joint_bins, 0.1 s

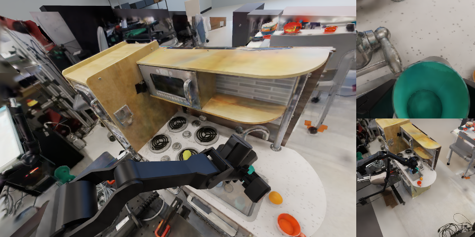R joints -20 155 111 -4 1 1, 597 -224 113, 63 -24 -74, -36 -93 0, 44. Camera 326 -285 625, 46 59 -66, 64 -74 -22

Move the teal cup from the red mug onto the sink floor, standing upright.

128 131 129 130 128 128 113
